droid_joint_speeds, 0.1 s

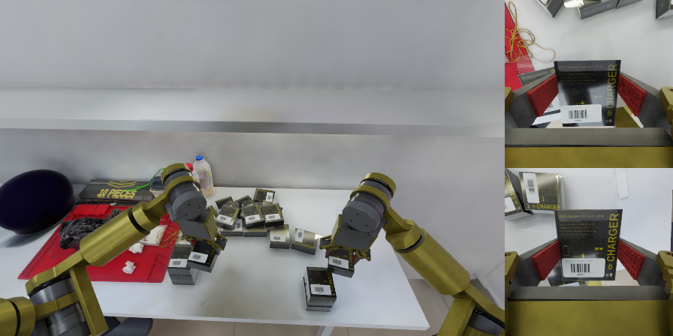R joints -64 92 -138 103 11 -118 -113, 463 -261 130, 15 -4 -99, -27 -96 0, 71. L joints -125 -98 145 -87 -19 107 -45, 491 151 129, 14 -4 -99, -26 -97 0, 71. Torso joints 375. Base. Camera 60 -3 805, 78 2 -63, 1 -100 -1

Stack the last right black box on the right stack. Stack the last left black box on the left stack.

[-0.06, 0.03, -0.13, 0.11, -0.01, -0.04, -0.02, 0.65, 0.03, 0.09, -0.06, -0.10, 0.01, 0.03, -0.03, 0.64, 0.000, 0.000, 0.000, 0.00]
